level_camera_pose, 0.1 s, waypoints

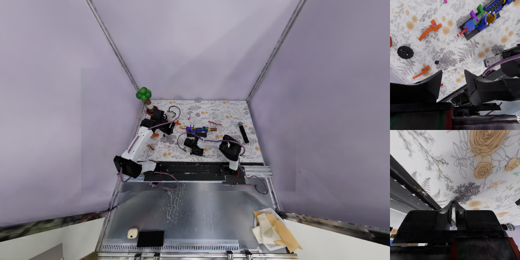R 52 959 304, 2 100 0, 24 0 97, 8. L -202 769 447, 34 82 47, 82 -1 -57, 60. Camera 972, 0 87 50, 100 0 0
R513740326502600500524500597008 L450692362534582547582499443060

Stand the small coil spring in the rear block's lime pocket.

R513735327502600500523500597000 L453693363540578548582493443060
